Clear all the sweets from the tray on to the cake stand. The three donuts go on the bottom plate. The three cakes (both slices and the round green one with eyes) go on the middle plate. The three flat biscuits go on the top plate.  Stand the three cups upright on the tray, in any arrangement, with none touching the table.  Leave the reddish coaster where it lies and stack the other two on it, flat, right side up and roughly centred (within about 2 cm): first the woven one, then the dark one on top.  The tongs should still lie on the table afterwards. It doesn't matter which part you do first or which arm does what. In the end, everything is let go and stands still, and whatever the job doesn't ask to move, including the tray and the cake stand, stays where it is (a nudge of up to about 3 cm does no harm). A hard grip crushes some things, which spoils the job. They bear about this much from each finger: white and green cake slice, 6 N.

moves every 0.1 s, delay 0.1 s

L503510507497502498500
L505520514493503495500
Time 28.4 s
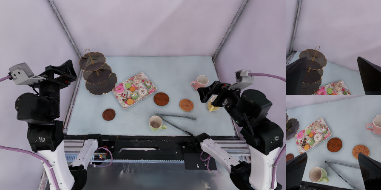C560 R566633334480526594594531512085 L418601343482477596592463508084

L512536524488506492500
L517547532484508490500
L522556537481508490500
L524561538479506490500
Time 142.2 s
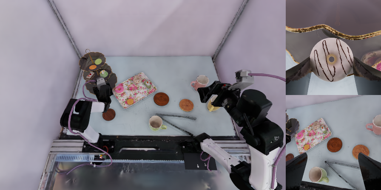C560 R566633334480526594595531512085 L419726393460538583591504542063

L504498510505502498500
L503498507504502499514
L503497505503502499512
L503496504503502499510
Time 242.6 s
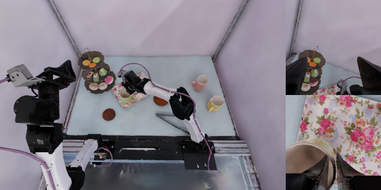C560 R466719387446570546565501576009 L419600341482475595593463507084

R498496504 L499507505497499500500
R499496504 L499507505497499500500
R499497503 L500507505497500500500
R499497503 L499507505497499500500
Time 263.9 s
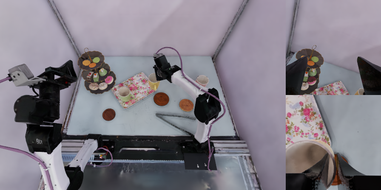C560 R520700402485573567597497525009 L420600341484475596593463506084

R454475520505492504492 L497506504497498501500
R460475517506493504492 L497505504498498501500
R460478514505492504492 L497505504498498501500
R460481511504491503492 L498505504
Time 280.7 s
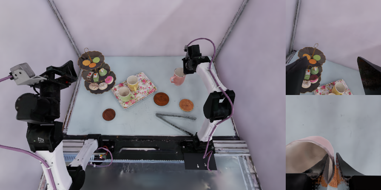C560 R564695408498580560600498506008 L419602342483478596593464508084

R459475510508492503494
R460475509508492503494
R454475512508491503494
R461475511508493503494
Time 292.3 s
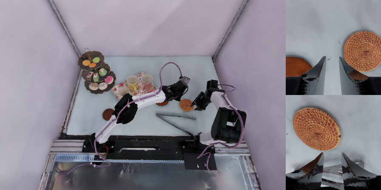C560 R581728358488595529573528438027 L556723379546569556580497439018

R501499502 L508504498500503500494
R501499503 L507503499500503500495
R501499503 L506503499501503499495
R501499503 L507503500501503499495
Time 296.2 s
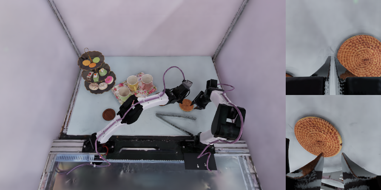C560 R581731361489595530573528438027 L562731379549568555577496436002

R498519494 L496518500
R498518494 L494522499498500503500
R499518495 L492525498498500504500
R499518494 L492525498498500504500
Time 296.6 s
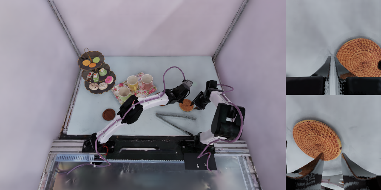C560 R582733362489595531573529438027 L564731380550566555577495436002

R499517494 L492524498498499504500
R499515493 L492521499498499503500
R499513494 L492519498498499503500
R498513493 L492517498498499503500
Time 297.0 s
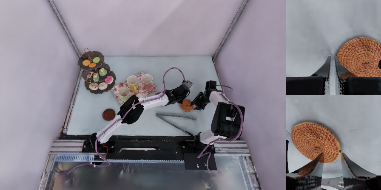C560 R582734362489594531573529438027 L564733380550567555576496436002

R498513493 L492516498498499503500
R498512492 L493515499498499503500
R499513492497500501500 L493515499498499503500
R498512492497500501500 L492515498498499503500
R498512492497500501500 L492515498498499503500
R498512492 L492515498498499503500
R498512492 L492515498498499503500
R498512492 L492515498498499504500
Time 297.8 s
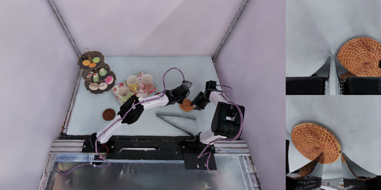C560 R582734362489594531573529438027 L563734380550567555576496436002

R497512492 L493513499498499503500
R498512492 L495508500
R498512492 L496507500
R498512492 L496507500
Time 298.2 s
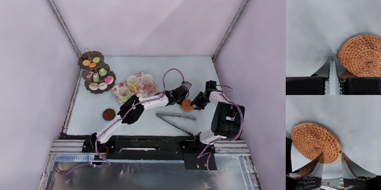C560 R582734362489594531573529438027 L563736379549568555576496436002

R497512492 L496506500
R497512492 L496507500
R498510493 L496507500
R499507495 L496507500
R499507496 L496507500
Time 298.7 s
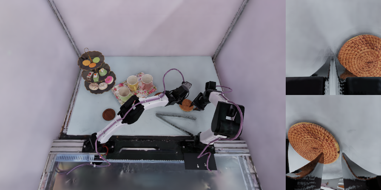C560 R581736361488595530573528438027 L563736379549568555576496436002

R499507496 L496507500
R499507496 L496506500
R499507496 L496506500
R499507496 L497504500
R498506496 L497503499
R499504497 L498503499
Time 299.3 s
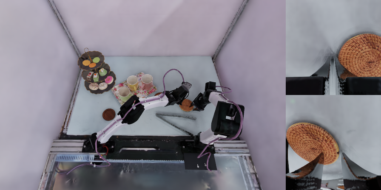C560 R581737361488595529573528438027 L562737379549568554577496436002

L498503499
R500502500 L497503499
R500503499 L497503499
R500503499 L497503500
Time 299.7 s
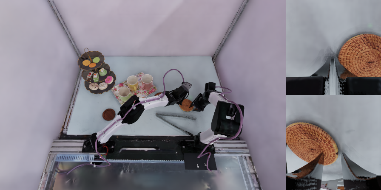C560 R581737361488595529573528438027 L562737379549568554576496436002

R500503499 L497503500
R500503499 L497503499
R500503498 L497503499
R500503498 L498503499
R500503498 L497503499
R500503498 L497503499
R500503498 L497503500
R500503498 L497503499
R500503498 L497503499
R500503498 L497503499
R500503498 L497503499
R500503498 L497503499
R500503498 L497503499
R500503498 L497503499
R500503498 L497503499499500502510
R500503498 L497503499499500502510
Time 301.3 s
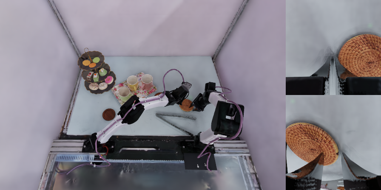C560 R581737361488595529573528438027 L563737379549568555576496436003

R500503498 L497503499499500502518
R500503498 L497503499499500502511
R500503498 L497503498499500502507
R500503498 L498503498
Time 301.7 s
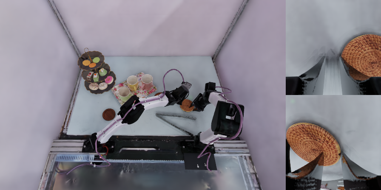C560 R581737361488595529573528438027 L562737380549568555577497436021

R500503498 L498503497
R500503498 L498503498
R500503498 L498503497
R500503498 L498503497
R500503498 L498503497
R500503498 L498503498
R500503498 L498503498
R500503498 L498503497
R500503498 L498503497
R500503498 L498503497
R500503498 L498503498
R500503498 L498503498
R500503498 L498503498
R500503498 L498503497
R500503498 L498503497
R500503498 L498503498
R500503498 L498503498
R500503498 L498503498
R500503498 L498503498
R501503498 L498503498
R501503498 L498503499
R500503498 L498503498
R500503498 L498503499
R500503498 L498503498
R500503498 L498503499
R500503498 L498503498
R500503498 L498503499
R498502501 L498502498
R496501503 L498503499
R495500504501500501500 L498503498
R493499506 L498503498
R492496507502500502500 L498503498
R491493508 L498503499
R491489508503500503500 L498502499
R490486509503500504500 L498503498
R491482509505500505500 L499503498
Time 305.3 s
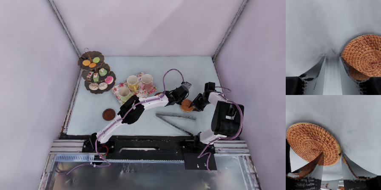C560 R581737361488595529573529438027 L562737380548568555577497436021

R491479509506500507500 L499502498
R491474510508500508500 L499502499
R492470511510500509500 L499503499
R491468513512499511500 L499502499
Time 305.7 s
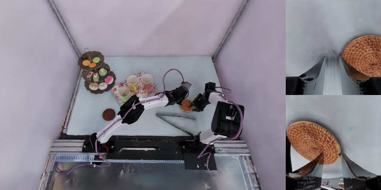C560 R580736360485595529572530437027 L562737380548568555577497436021

R491468513513499512500 L499502498
R490468513514498514500 L500502498
R489468512515498515500 L500502498
R487469511517497517500 L500502498
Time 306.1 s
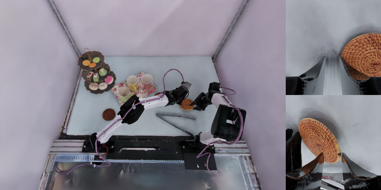C560 R580731362479591537567541438027 L562737380548568555577497437021

R486470510518496518500 L500502498
R486472510520496520500 L500502498
R487472511521496521500 L500502499
R487472512524496522500 L500502498
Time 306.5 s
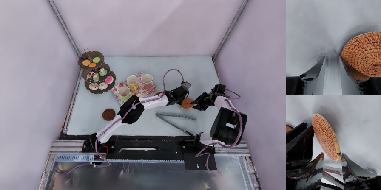C560 R579727362467582546558556442027 L562737380548568555577498437021

R487471513526495523500 L500502498
R487470513528495523500 L501502498
R488469513528495523500 L501502497
R491473511526496522500 L501502498
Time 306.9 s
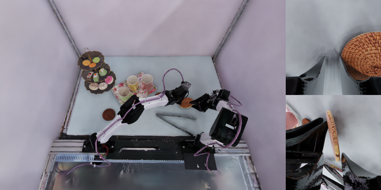C560 R577724363452564560545576453027 L561737380547568556578498437021

R494476510523497520500 L501502497
R495480508517497514500 L501502497
R496480507513496509500 L501502497
R498481507510497505500 L501502497
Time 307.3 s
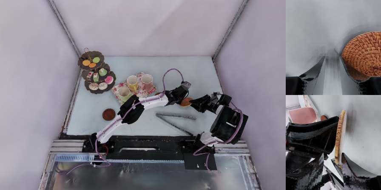C560 R575722364443545568531589467027 L561737380547568556578498437021

R499485505507497503500 L501502497
R499489503504498503500 L501502497
R499491502503499502500 L501502497
R500491502503499502500 L501502498
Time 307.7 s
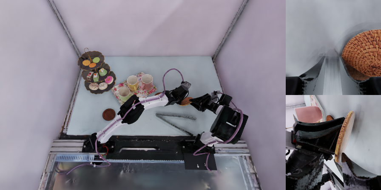C560 R575720365441541570530591471027 L561737380547568556578498437021

R500491502503499502500 L501502498
R500491502503499502500 L501502498
R499491502503499502500 L501502498
R499492502503499502500 L501502498
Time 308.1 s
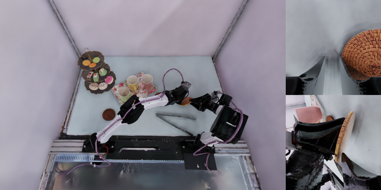C560 R575719366441541570530591471027 L561737380547568556578498437021

R499492501503499502500 L501502498
R499492501502498502500 L501502498
R499492500502498502500 L501502498
R499492500502498502500 L501502498
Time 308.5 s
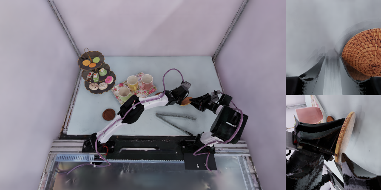C560 R575719366441541570529591472027 L561737380547568556578498437021

R499492501502499502500 L501502498
R499492501502499502500 L501502498
R499492501502498502500 L501502498
R499493500502498502500 L501502498
R499492501502499502500 L501502498
R499492501502499502500 L501502498
R499492501502499502500 L501502498
R499492501502498502500 L501502498
R499492501502498502500 L501502498
R499492501502499502500 L501502498
R499496501499499498500 L501502498
R499501501495499494500 L501502498
R500505501492499490500 L501502498
R501506503491499486500 L501502498
R503503505493499486500 L501502498
R504501505494499486500 L501502498
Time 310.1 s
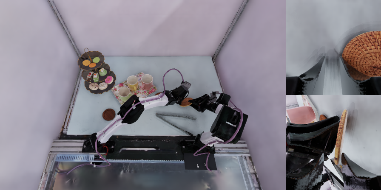C560 R574723365443550566534587464027 L561737380547568556578498437021

R505498504497499490494 L501502498
R505494505499499492494 L501502498
R505491506502499494488 L501502498
R504489507503499495488 L501502498
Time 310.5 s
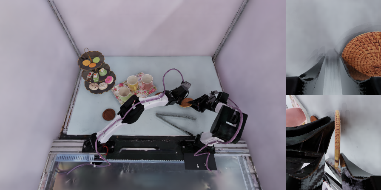C560 R574725364447558562540582458021 L561737380547568556578498437021

R504488507503499496490 L501502498
R503488508504499496493 L501502498
R503488508504499496495 L501502498
R503487508504499496495 L501502498
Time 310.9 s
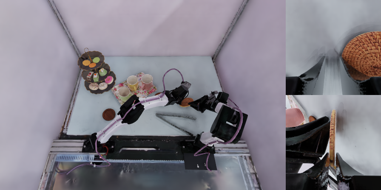C560 R575726364447559561540581457008 L561737380547568556578498437021

R503487508505498497495 L501502498
R502486508505498497495 L501502498
R502486508505498497504 L505492500501501498500
R502486509505498497500 L509481502502501495500
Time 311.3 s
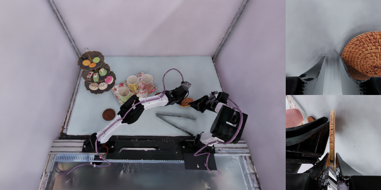C560 R575726364448559561541581457007 L561737380547568556578498437021

R502486509505498497500 L509470503502501495500
R502486509505498497500 L509458503502501496500
R502486509505498497500 L506445506503501495500
R502486509505498497500 L505433511507500492500
R502487508504499497500 L499447511511498490540
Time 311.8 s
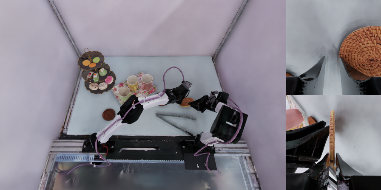C560 R575726364448559561541581458007 L561734378546572552576497435021

R501490505503499499500 L492458510514496489540
R500491504503499500500 L485448508517494487540
R499490505504499501500 L487436508519493485525
R499491504504499501500 L491423513521492483520
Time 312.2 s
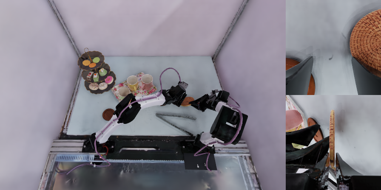C560 R576725365450561562544579458007 L553735376544572553577499436069

R498494502503499502500 L502417520521493482509
R497495502502499502500 L509421523519493482500
R497495502502499502500 L513433523516494484500
R498496502 L502433519516493486500
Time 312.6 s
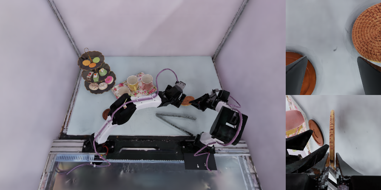C560 R576724365450560562545580459007 L550728376546567558579500438084

R498496502 L493424518516491486500
R498496502 L493425517516492486500
R498496502 L499425519516493486500
R498496502 L497421519516492485500
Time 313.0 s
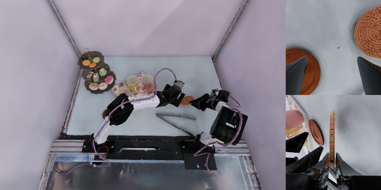C560 R576724365450560562545580459007 L547723376546564561580501440084

R498496502 L496432518515492487500
R500490501 L489426517515491487500
R500490501 L492430517515491487500
R502485500 L488422517515490487500
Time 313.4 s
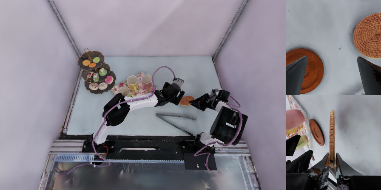C560 R576723366449559563544580460007 L546717376546561564581501441084

R502489498 L491430516514491487500
R503487496 L485426515514490488500
R502491495 L487434514513491489500
R502477493 L477422514514489488500
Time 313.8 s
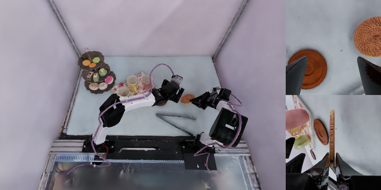C560 R576719366449558563545581462007 L543708377546556568583500444084

R501481494 L480429513513490488500
R501468492498500501500 L470418513514488488500
R500478492497500501500 L476427515513489488500
R487485495494499500500 L470427516513488488500
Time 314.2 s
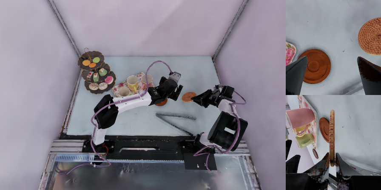C560 R577711367449557564546581464007 L539698377546552572584500446084

R475493499493498498500 L467429516512487488500
R464496502491499497500 L462428515512487489500
R476498503492501497500 L469435514511488489500
R492500504494505497500 L476443513511490489500
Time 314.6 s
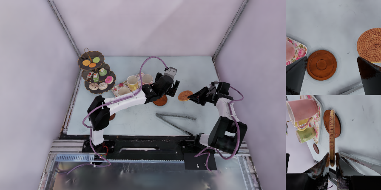C560 R567707366445559559550580465007 L533688378544548576587499451084

R492502509495507496500 L474444513510489489500
R481504512496506496500 L467442513510488489500
R468502515498504495500 L459433514511487488500
R479501515499505496500 L464434512511488488500
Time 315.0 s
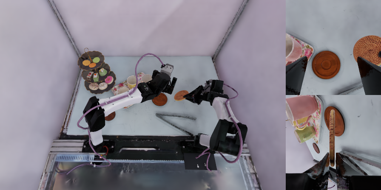C560 R560706367446563556551577463007 L528682379542546578589499454084

R494502513500507496500 L473441511511489488500
R494501516500509497500 L472444510511489488500
R483500518501508498500 L466444510510488489500
R470498519501506498500 L456436511511487488500
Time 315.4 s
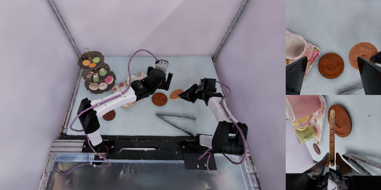C560 R553706369447564556553576462007 L522675380540543581590497457084

R479499517501506499500 L461437510511488487500
R493501517501508498500 L470443509511489488500
R492502520501510499500 L469448507511489488500
R481503521501510500500 L463449508510489489500
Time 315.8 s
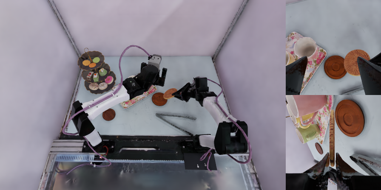C560 R544705371447564556553576463007 L515666381538539584592495461084

R469504522500509501500 L453441509511487488500
R478503520500508501500 L458441508511488487500
R492502520501509500500 L469447505511490488500
R498506520502510500500 L469450504510490489500
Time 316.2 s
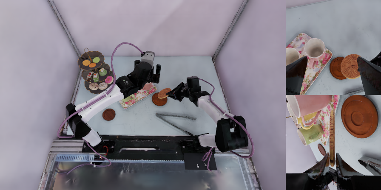C560 R535706372446564555552577462007 L506660382534536587594493466084

R495513518503509500500 L462450505510489489500
R490522517502508500500 L451443505511487488500
R494522512500507499500 L457442504512489487500
R500521509499507499500 L467448501511491488500
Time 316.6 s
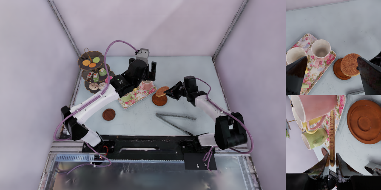C560 R531707375446562558549578462007 L499655383531534589595491470084

R506521507500507498500 L467451500511491488500
R507525506500507498500 L461453501510490489500
R507532503499506498500 L451447501511488488500
R506529503498506498500 L457448499511490488500
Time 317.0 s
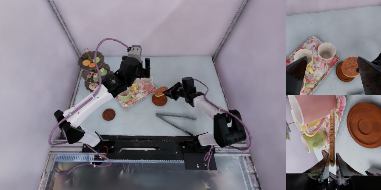C560 R530710376447561559548579462007 L492650383528531591596488474084

R506521503499505498500 L457446496512490487500
R506513504500505498500 L457448494512491488500
R506511504500505498500 L451447495512490488500
R507513503499505498500 L458451495512491489500
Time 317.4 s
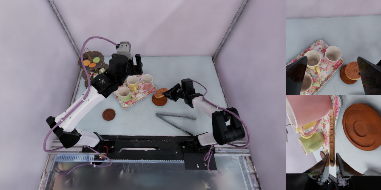C560 R530713377447561559548579461007 L481643383524527593597485480084

R507513502499505497500 L457450492513491488500
R507514502499505497500 L457450490513491488500
R507514502499505497500 L451450489513490488500
R507514501499504497500 L458455490512491489500
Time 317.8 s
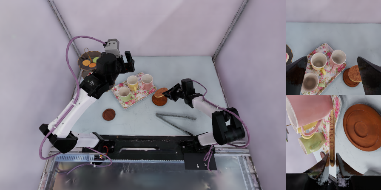C560 R530713377447561560547579461007 L471636381519522595597481485084

R507514501498504498500 L459454487513491489500
R507514501498504498500 L459455485513491490500
R507514501498504498500 L453453483514490490500
R507514502498505497500 L460456485514491490500
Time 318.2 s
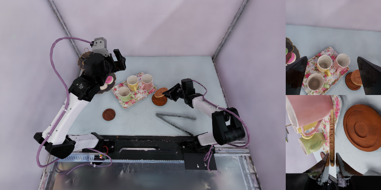C560 R530713377447561560547579461007 L461631379514518597597477490084

R507514502499505497500 L460454481515492490500
R507514502498505497500 L460455479515492491500
R507514501498504498500 L455456477515490491500
R507514501498504498500 L462460480514492492500
